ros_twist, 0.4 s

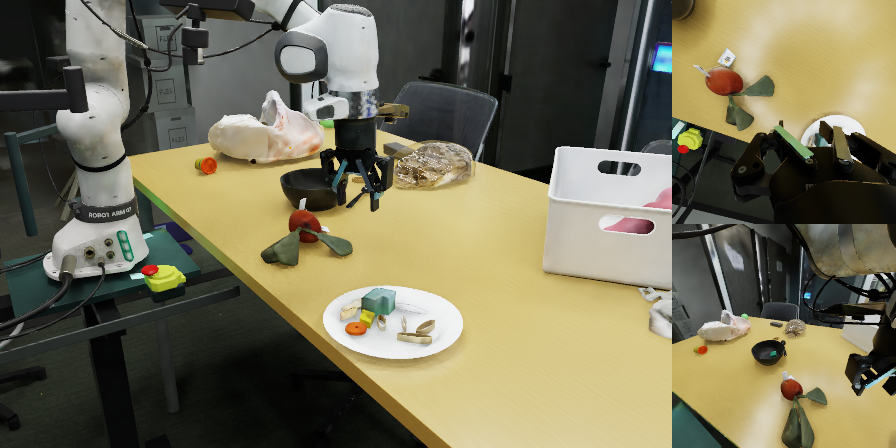R 354 -461 144, 4 -2 -100, 45 -89 3, 63. Camera -214 -1319 540, 48 79 -39, 85 -52 -1

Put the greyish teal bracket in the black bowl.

twist: {linear: {x: -0.078, y: -0.228, z: -0.053}, angular: {x: 0.01, y: 0.00, z: -0.01}}
gripper: {position: 0.063}
